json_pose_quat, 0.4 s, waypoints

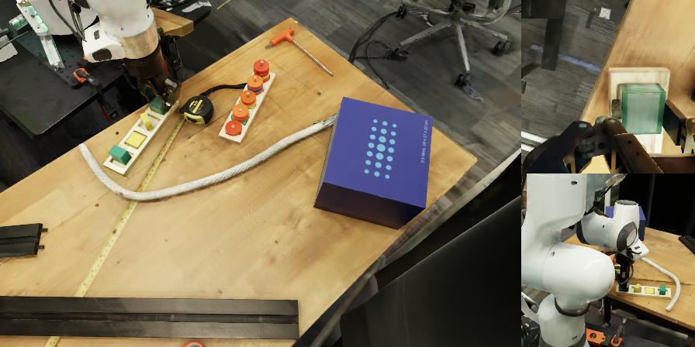R 389 -34 29, 0 0 -100, 97 24 0, 34. Camera 878 -259 644, -29 34 -89, 76 65 0
{"arm": {"position": [0.389, -0.034, 0.029], "rotation": [0.000, -0.616, -0.788, 0.001], "gripper": 0.034}}

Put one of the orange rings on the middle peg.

{"arm": {"position": [0.388, -0.034, 0.026], "rotation": [0.001, -0.618, -0.786, 0.001], "gripper": 0.051}}
